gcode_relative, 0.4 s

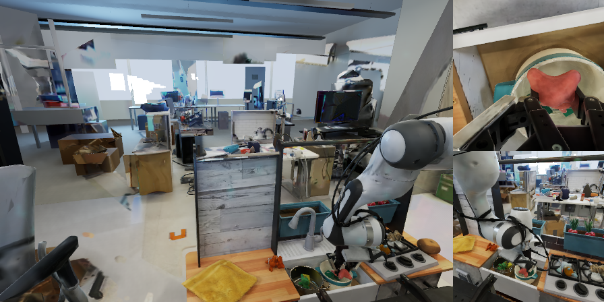R 577 -106 -20, -1 -2 -100, 12 99 -2, 38. Camera -41 463 711, 95 -13 -28, -14 -99 0

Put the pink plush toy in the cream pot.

G91 G1 X0.2 Y-0.2 Z-11.8 A-0.3 B0.1 C-0.2 S0.1
